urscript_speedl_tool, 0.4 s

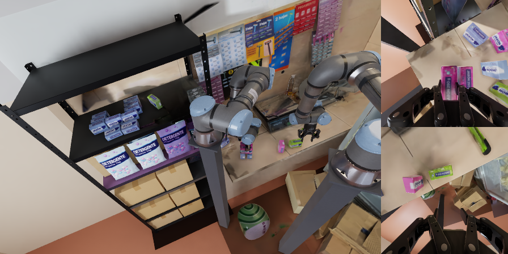R 649 1244 876, -4 97 -25, 99 1 -13, 64. L 211 1285 899, -17 98 3, 18 0 98, 37. Camera 1428, -14 72 68, 98 19 0

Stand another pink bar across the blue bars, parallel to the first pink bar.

speedl(in_tool([0.000, 0.000, 0.000, 0.00, 0.00, 0.00]), a=5) # right
rq_move(69) # right
speedl(in_tool([-0.007, 0.000, 0.038, 0.00, 0.00, 0.00]), a=5) # left
rq_move(255) # left
